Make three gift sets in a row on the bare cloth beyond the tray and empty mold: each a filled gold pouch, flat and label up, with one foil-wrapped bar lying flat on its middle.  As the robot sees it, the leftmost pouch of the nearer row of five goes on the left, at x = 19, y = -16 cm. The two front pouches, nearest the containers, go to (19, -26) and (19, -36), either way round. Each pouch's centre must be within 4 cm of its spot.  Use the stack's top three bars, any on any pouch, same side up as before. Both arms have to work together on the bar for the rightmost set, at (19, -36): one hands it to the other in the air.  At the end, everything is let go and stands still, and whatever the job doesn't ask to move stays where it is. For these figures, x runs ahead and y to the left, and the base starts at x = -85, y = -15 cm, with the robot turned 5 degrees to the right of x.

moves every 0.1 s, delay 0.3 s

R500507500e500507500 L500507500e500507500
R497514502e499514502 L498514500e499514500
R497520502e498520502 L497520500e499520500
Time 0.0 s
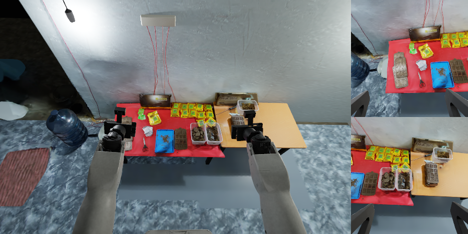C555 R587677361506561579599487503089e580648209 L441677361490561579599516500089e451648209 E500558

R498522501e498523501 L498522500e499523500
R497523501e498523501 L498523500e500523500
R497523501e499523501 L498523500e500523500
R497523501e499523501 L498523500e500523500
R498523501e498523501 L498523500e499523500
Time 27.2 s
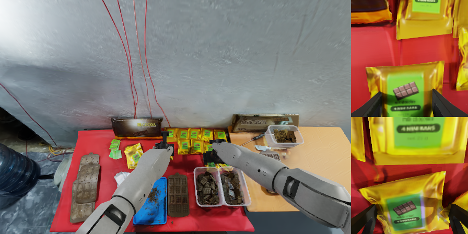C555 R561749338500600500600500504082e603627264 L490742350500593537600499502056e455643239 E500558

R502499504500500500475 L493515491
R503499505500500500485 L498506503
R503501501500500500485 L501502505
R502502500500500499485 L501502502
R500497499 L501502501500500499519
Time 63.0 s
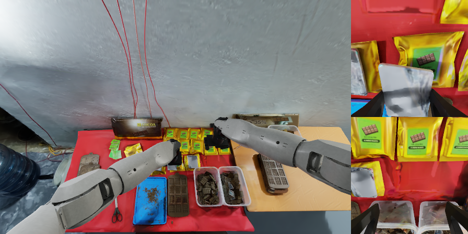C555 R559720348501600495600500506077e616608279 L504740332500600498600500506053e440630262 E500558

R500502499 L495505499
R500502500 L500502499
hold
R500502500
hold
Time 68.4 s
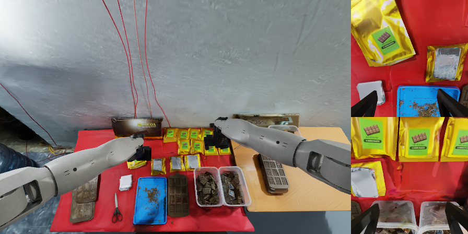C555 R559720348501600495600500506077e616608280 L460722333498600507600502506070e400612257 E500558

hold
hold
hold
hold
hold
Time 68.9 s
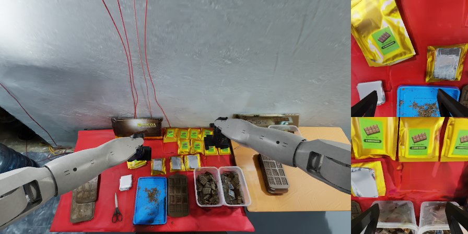C555 R559720348501600495600500506077e616608280 L460722333498600507600501506070e400612257 E500558

hold
hold
hold
hold
hold
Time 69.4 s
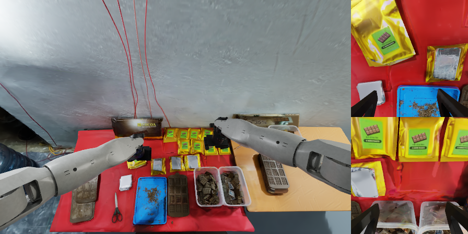C555 R559720348501600495600500506077e616608280 L460722333498600507600501506070e400612257 E500558

done
